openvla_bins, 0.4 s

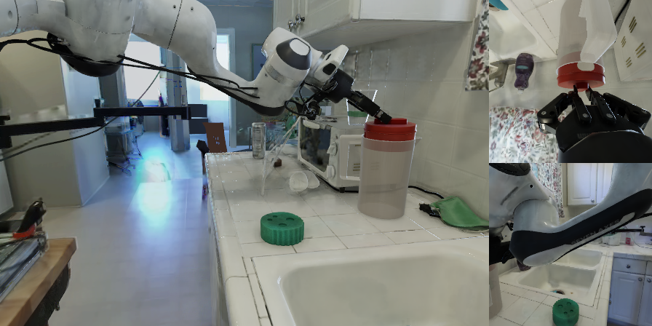R 348 -114 805, 83 56 1, 16 -26 95, 27. Camera 352, -1 -97 -26

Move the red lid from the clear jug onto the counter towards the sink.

128 112 124 128 129 127 0
